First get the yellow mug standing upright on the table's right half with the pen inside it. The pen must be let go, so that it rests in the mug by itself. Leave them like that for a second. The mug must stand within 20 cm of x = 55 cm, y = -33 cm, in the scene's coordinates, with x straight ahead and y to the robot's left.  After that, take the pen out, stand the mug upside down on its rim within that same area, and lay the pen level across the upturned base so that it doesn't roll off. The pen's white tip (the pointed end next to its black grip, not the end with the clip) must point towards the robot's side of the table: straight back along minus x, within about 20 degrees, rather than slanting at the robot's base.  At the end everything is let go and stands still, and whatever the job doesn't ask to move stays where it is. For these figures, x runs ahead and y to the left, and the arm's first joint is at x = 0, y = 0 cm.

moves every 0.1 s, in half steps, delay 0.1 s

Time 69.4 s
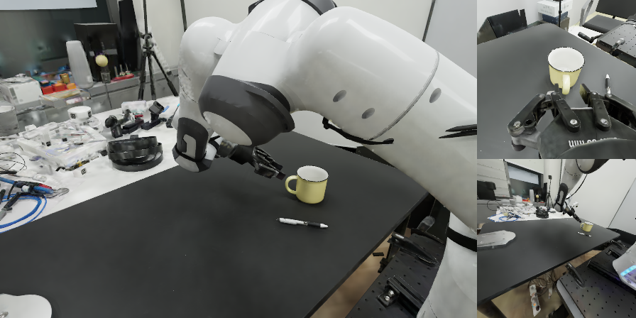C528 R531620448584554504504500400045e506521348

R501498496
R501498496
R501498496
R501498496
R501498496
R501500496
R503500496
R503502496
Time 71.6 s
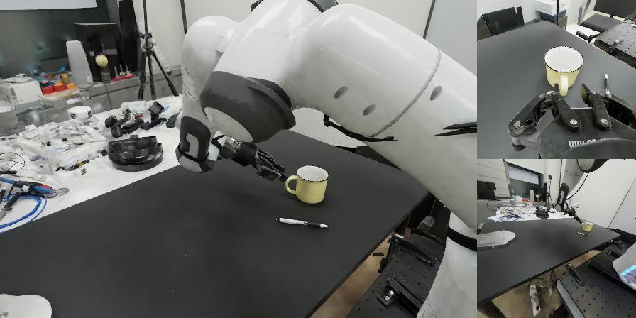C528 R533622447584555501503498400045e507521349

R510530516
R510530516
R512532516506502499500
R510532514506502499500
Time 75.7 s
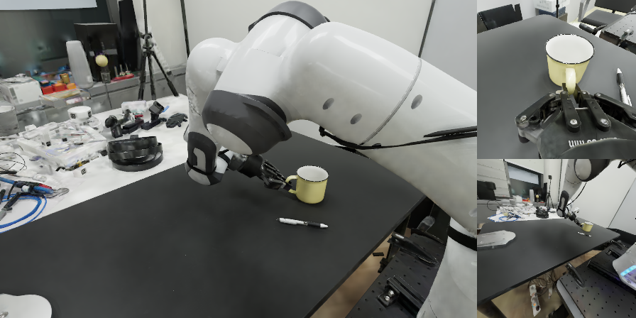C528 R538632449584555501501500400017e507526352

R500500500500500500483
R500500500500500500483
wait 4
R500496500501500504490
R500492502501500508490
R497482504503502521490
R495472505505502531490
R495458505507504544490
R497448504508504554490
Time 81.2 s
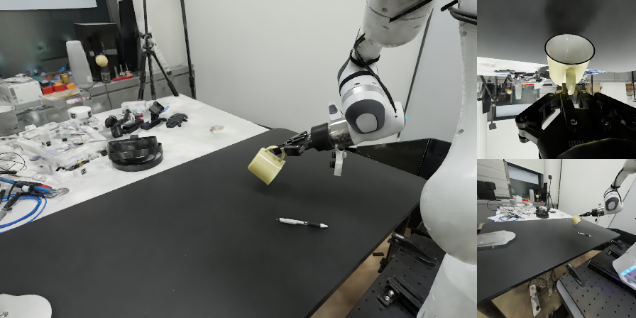C528 R526608462416544533464500407017e566487367

R537524484
R556532478498500500490
R569538474498498498490
R578540470497498495490
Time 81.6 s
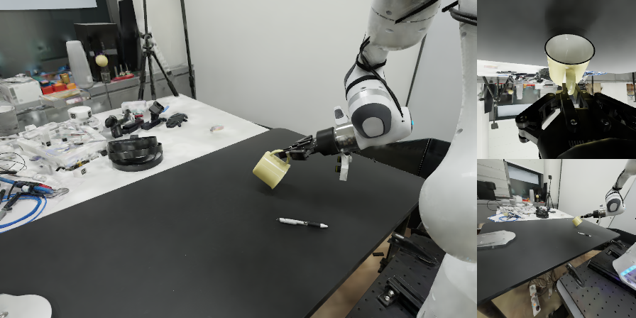C528 R531611460417544534462500407017e568487367

R580540466497496493490
R581548460495494491490
R584562457494494489490
R582576454492494487490
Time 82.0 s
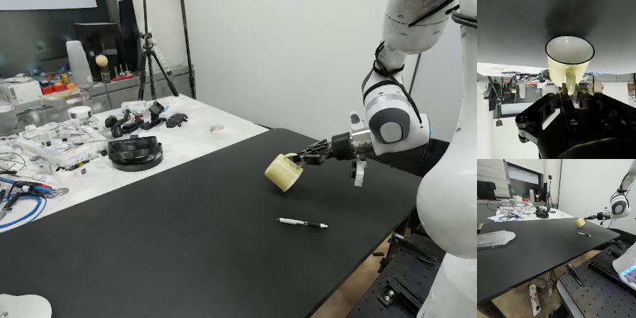C528 R541612458417542535461500408017e571488369

R582592452490494484490
R563586459490494484490
R555592460490492484490
R545592461490492484490
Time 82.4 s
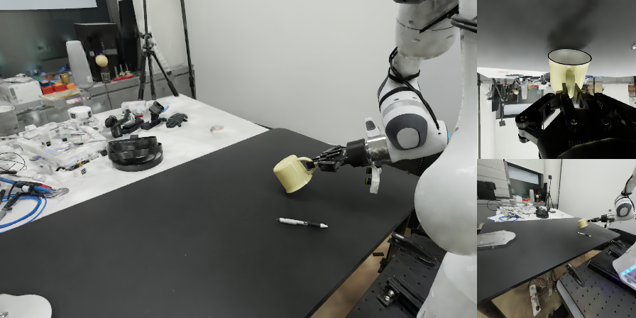C528 R551616455418544536460501408018e574489371

R540594462490490484490
R528584466490490486490
R523580469490490486490
R518574475490490486490
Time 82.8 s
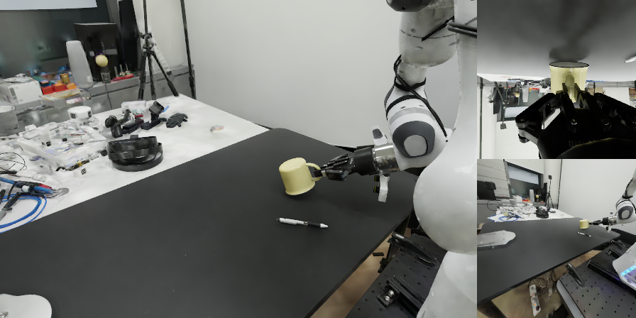C528 R556622452419546537460502409017e576492373

R518568478490490488490
R517564480490490488490
R519562483492490489490
R517554484492490489490
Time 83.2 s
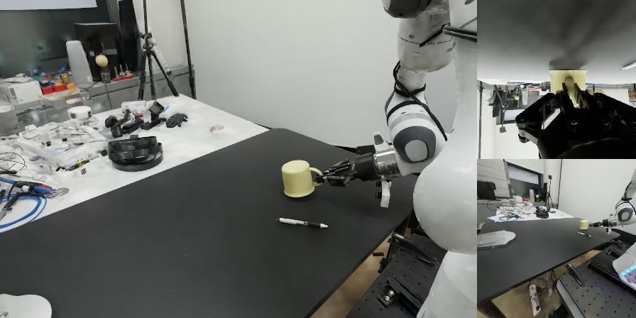C528 R558627451419547536460501408018e576494375

R517552484492490489490
R517552484492490489490
R517550484492492489490
R514546486493492491490
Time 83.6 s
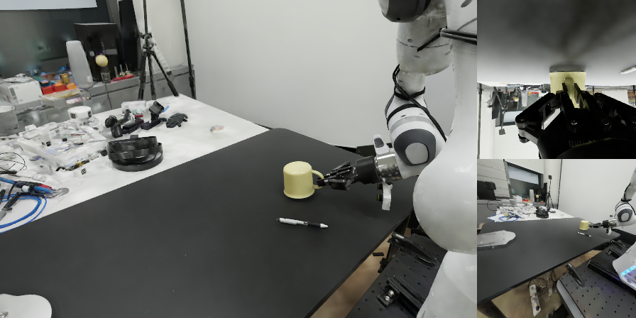C528 R559629450420548535460501408018e576495376

R512542486493492491490
R512540488493492491490e487522518
R510536487493492491490
R510534489493492491490
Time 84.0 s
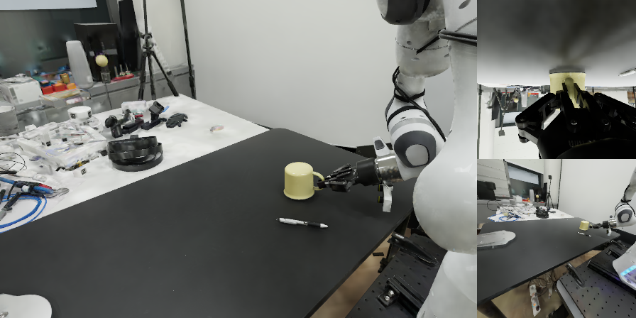C528 R559631450420549535461501408018e576496377

R507530491493492491490
R505522493495494493490
R503514494497496495490
R501510496
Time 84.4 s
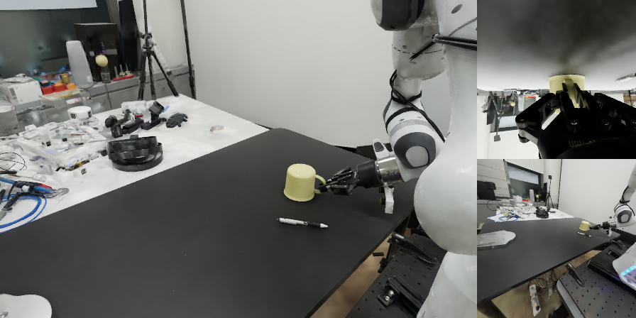C528 R560633449420551532464501407018e575498378

R501510496
R501510494
R501510494
R501510494496500499516
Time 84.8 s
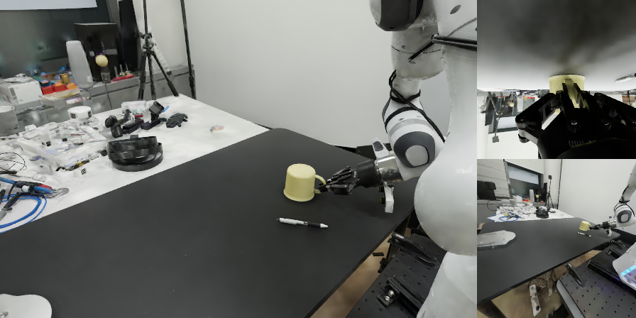C528 R560633449420552531464501407017e574498379

R501510494496500499516
R501510494496502499516
R500502500498502500509
R501492508
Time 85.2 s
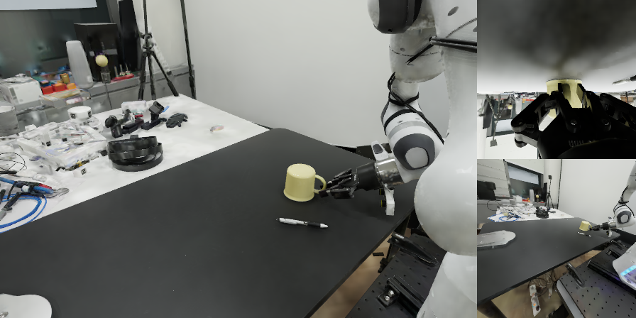C528 R560636447421553529465499406033e574499379

R500484512
R500484510
R501486506
R499488504
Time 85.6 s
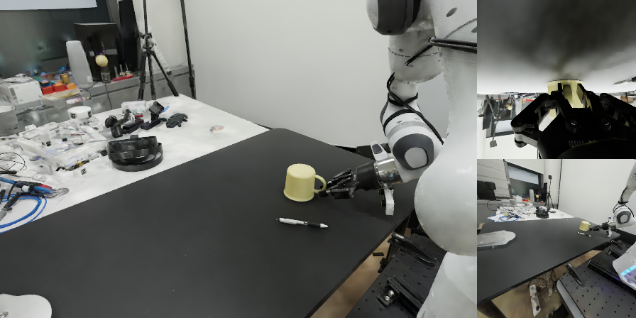C528 R561636448421553529465499406034e574499380

R500488502
R500490500
R505490497
R511488492
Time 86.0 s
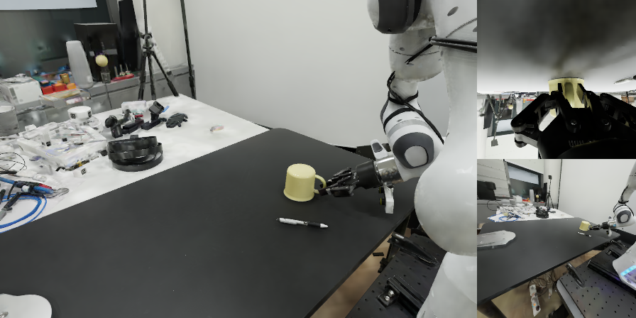C528 R561635449421553529465499406034e574498379

R523480485
R532470479498502498500
R539450474496498489500
R541434470493496483500
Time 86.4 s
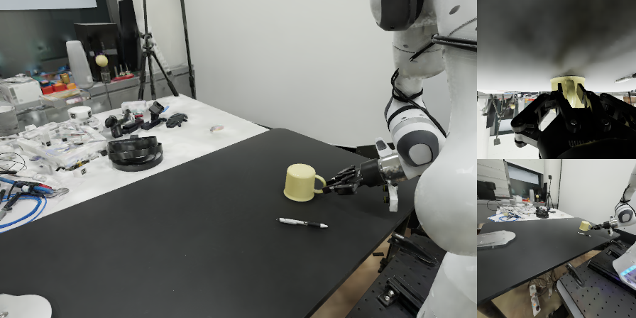C528 R564633449422554531463500407034e574496377

R526426464488494472500
R505426458486492463500
R474440445485492457500
R451454436483490455500
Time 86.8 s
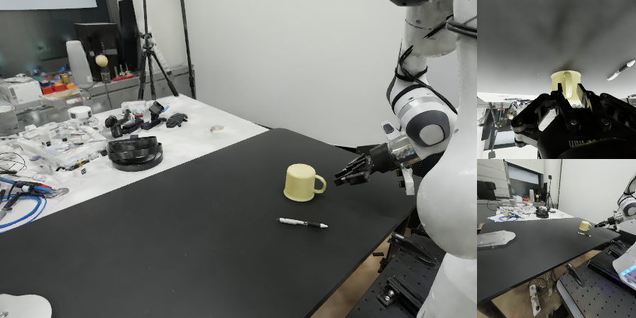C528 R570624446430567526465500406034e573487368

R436474421483490455500
R429490412483490455500
R449498427489492468500
R451504427489492466500
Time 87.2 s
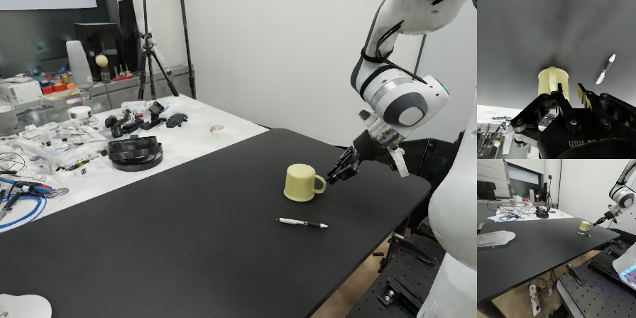C528 R562620438447583518468500405034e567478355

R453510428488492464500
R445522424486492457500
R433528423485492453500
R451524442489492466500
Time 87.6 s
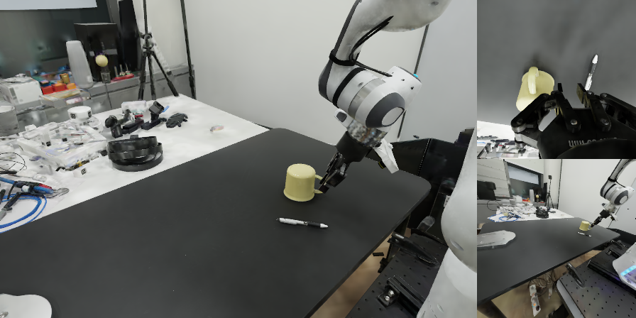C528 R554622429464593511471500404034e564475347

R459528449491492468500
R473532455493494470500
R480534458493496470500
R485530467493496479500
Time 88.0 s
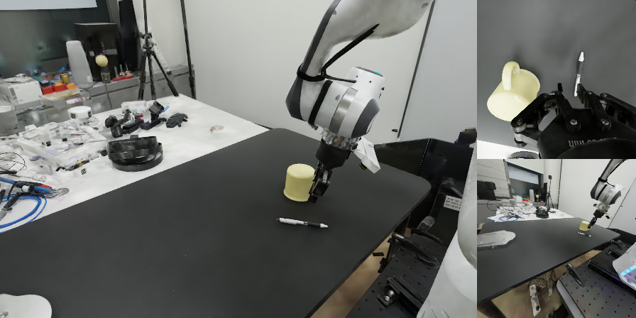C528 R547625422480598506474500403034e560475344

R488532472493496479500
R495532479495496481500
R499532482495496481500
R501530482495496481500
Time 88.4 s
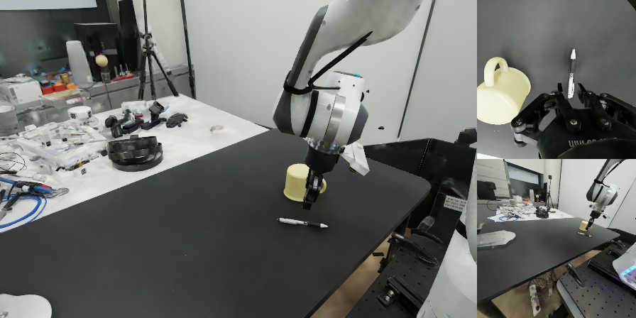C528 R543628418488599503475500403034e556475343

R503528484495496483500
R506524489496496485500
R506524489496496485500
R506524491496496485500
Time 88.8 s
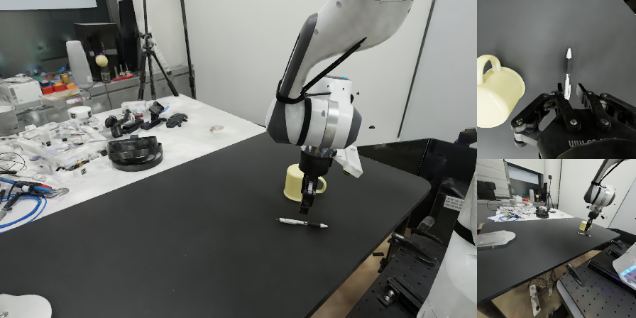C528 R541630416493600502476500403034e553476344

R504524490496496485500
R505520493498496488500
R509518495497498491500
R512514500499498492500
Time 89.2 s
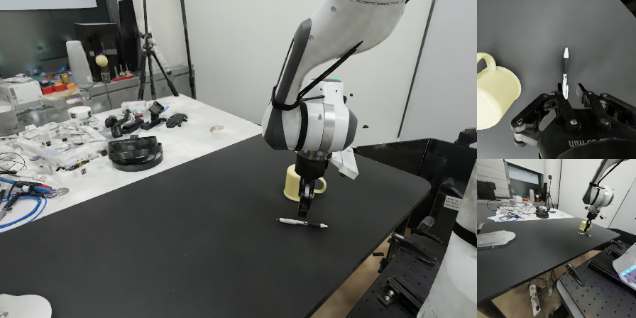C528 R540631415497600501476500403034e551477343

R514514500499498494500
R514512500499498494500
R512512500497498493500
R510512500499498494500
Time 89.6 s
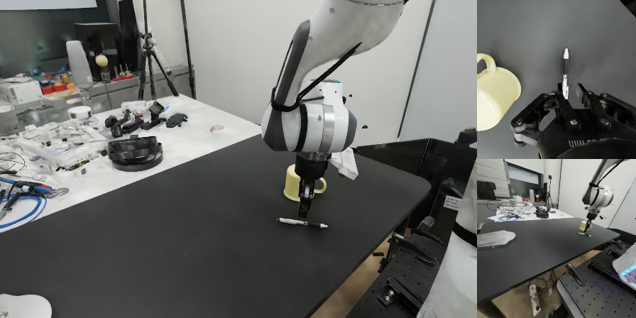C528 R540632415498600501476500403034e551477344

R506508501
R502506502
R499502504
R499498506
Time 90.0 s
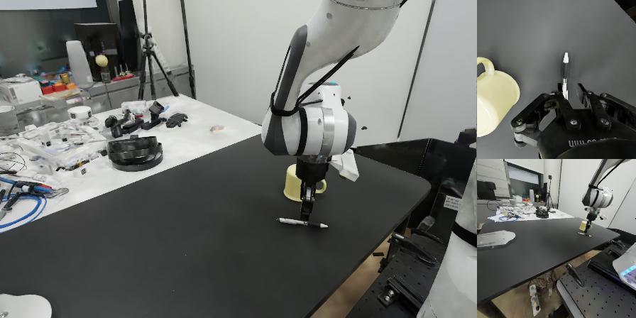C528 R542633414500600500477500403034e549478344

R497498506
R497498504
hold
hold
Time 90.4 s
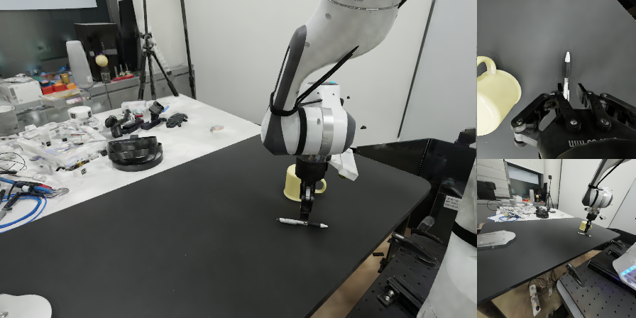C528 R542633415500600500477501403034e549478344

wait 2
R498502500
R498506500
R496510501
R493516503
R491516505
R491518507
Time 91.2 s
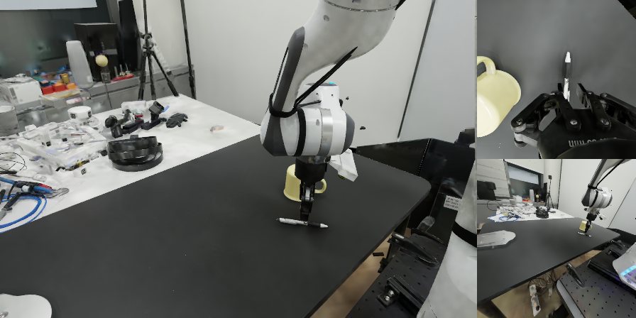C528 R541634415501600500477500403034e548478345

R493520507
R495518507
R497520508
R499520506
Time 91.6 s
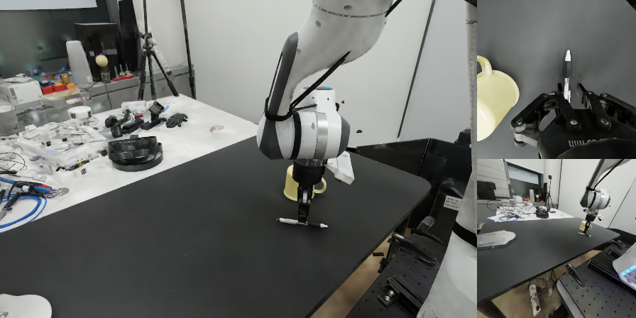C528 R541636415501600500476500403034e546480347

R499518506
R499518506
R497520506
R497518506
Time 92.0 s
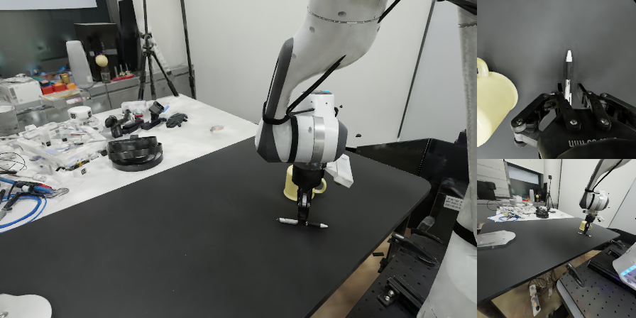C528 R541639415501600500476500403034e544481348

R497516506
R499514504
R499510504
R499506504
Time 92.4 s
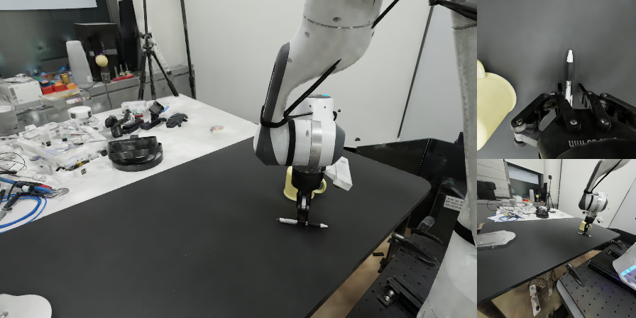C528 R541641415501600499476500403034e543483350

R497504506
R497502506
R497502504
R497502504
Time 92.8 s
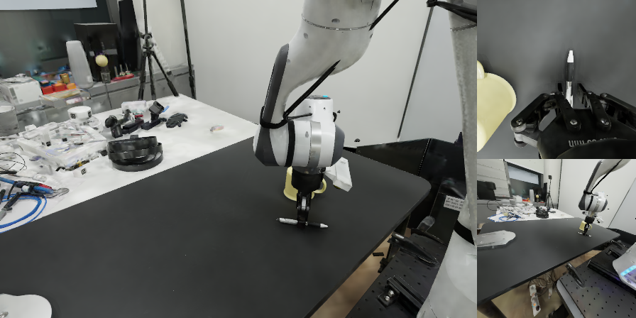C528 R541641416501600500476500403034e543483350

hold
hold
hold
R500500500500500500466
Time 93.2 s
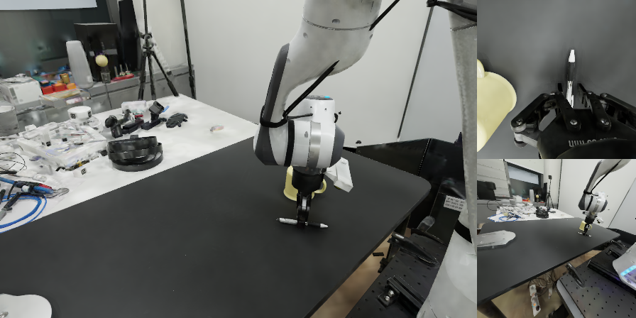C528 R540641416500600500477500403034e543483351

R500500500500500500466
R500500500500502500470
R500500500500502500480
R500500500500500500490
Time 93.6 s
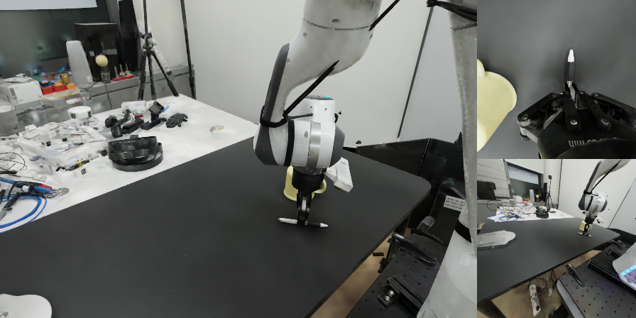C528 R540641416500600500477500403009e543483351

R500500500500500500491
R500500500500500500491
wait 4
R500490500
R500482500
R501458506500506500491
R502432511498510500491
R501400520498522502491
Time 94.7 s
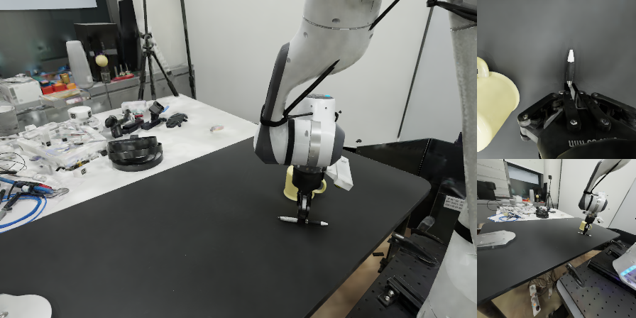C528 R541640418501600501476501403009e544482350

R498376528495530503491
R500374549495542505491
R504380563495550505491
R511412573495550503491
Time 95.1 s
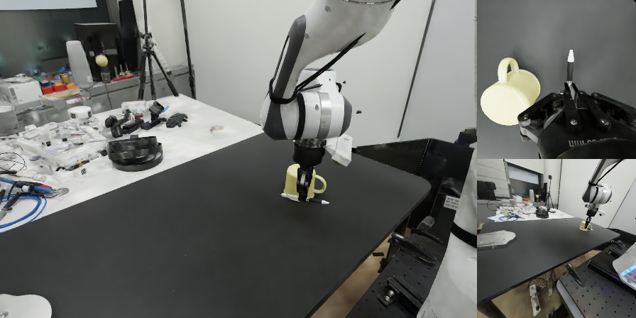C528 R542625426501600502462502407009e549478344

R514440577494546501491
R515464573494540499491
R512482553494530497491
R513494549495526495491
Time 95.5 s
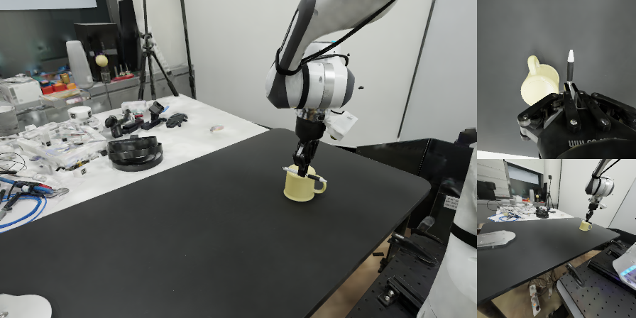C528 R543615438497600503444501417009e551477344

R511500544493524495491
R510500542493524495491
R510498538494520497491e481522529
R507498532494518497491e488518524
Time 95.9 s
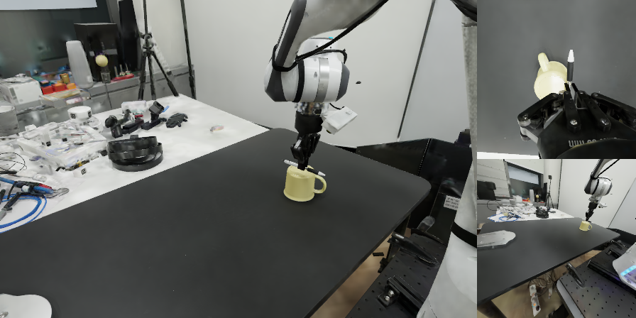C528 R544614446499600502436501423009e548480348

R504498523494516499491
R503498517494514499491
R502498514494512499491
R500498514494512499491
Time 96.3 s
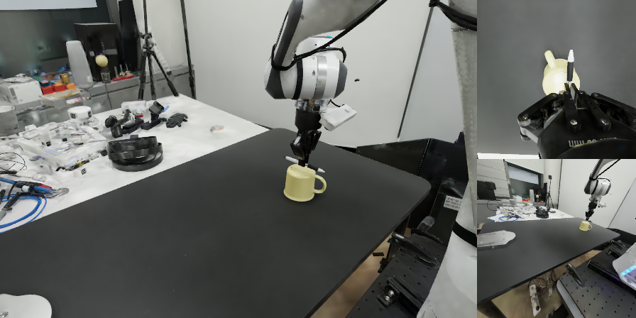C528 R545614450499600502432501427009e546482351

R500498514494512499491
R500498512494512499491
R499498506496510499491
R500500500496508499491
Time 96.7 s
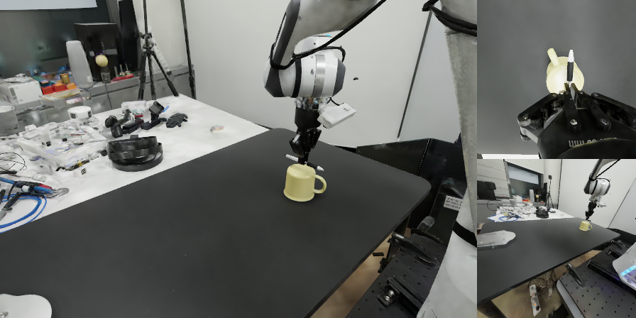C528 R546614453500600502430501429009e546483352

R499498496496506499491
R499498496496506499491
R499498496496506499491
R499498496496504499491
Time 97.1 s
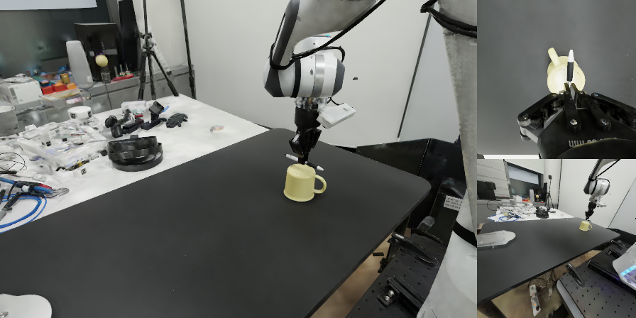C528 R546614453500600502429501430009e545483352

hold
hold
hold
hold
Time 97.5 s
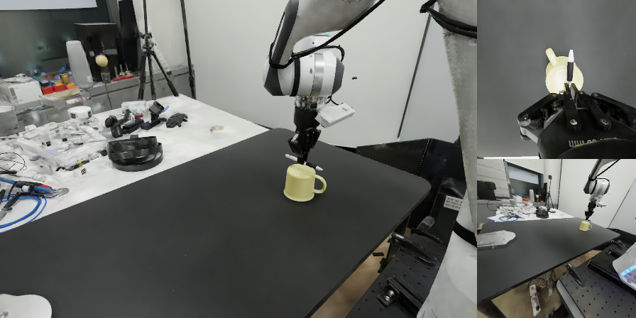C528 R545613452499600500428500431009e545483352

hold
R504502501
R504504503
R504510503
R503516505
R501516504
R501518506
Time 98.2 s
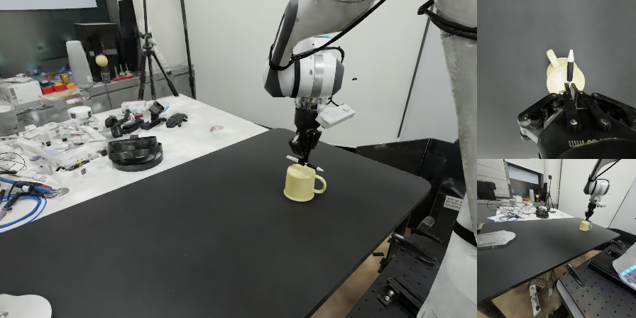C528 R546615453500600500427500431009e545484353

R499518508
R499516508
R497516508
R495518507
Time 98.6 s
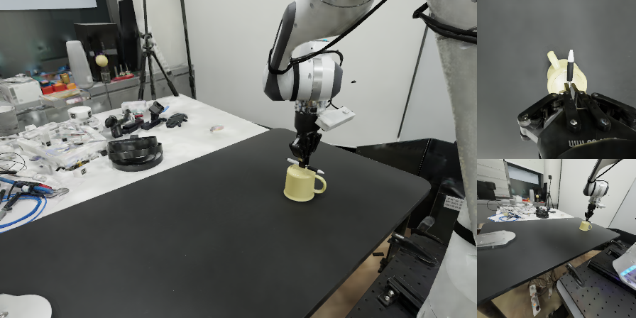C528 R547617452501600499427500431009e544485355

R495516507
R494516509503500505491
R494514509505498505491
R494510511505498505491
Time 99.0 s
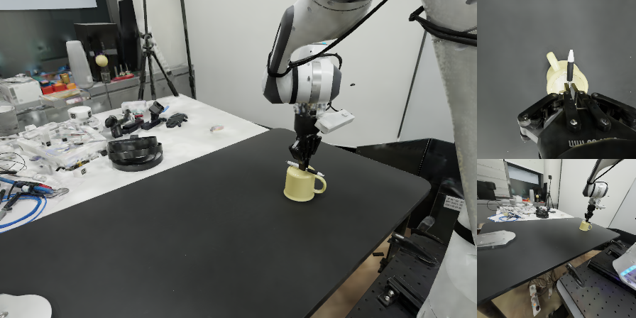C528 R547619452502600498427500432009e543486356

R494508509505498505491
R494506509506498503491
R494506509506496503491
R495506507506496503491
R495506507506496503491
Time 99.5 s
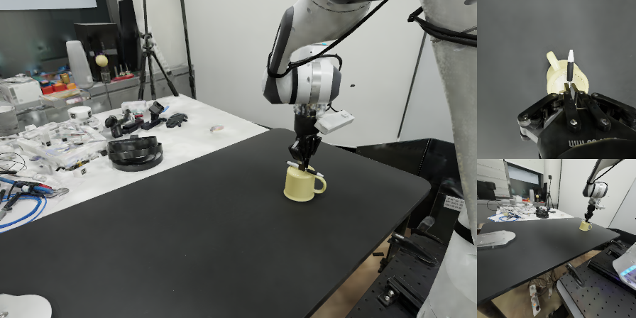C528 R547619453501600498427499432009e543486356

R497506506
R500504502
R500500500500500500491
R500500500
